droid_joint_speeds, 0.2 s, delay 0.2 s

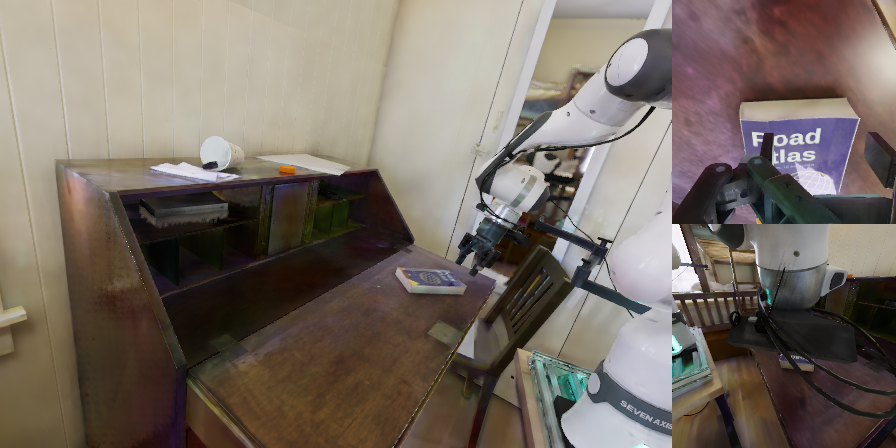R joints -64 16 -1 -129 32 136 -126, 273 -435 50, 28 22 -93, -60 80 1, 70. Camera 349 594 448, 32 -89 -33, -91 -39 16

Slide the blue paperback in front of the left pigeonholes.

[0.05, 0.16, 0.05, 0.01, 0.09, 0.15, -0.03, 0.21]
